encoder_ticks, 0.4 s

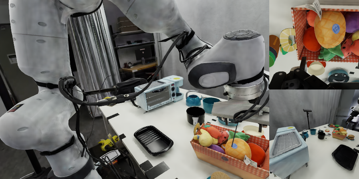R joints -31 13 8 -129 27 157 -65, 557 -227 214, 32 8 -94, -30 95 -2, 87. Camera 65 -426 554, 41 86 -31, 86 -48 -18
1693,2201,2135,578,2360,3836,1305,87

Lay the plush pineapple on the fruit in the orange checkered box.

1697,2178,2126,555,2342,3817,1336,87
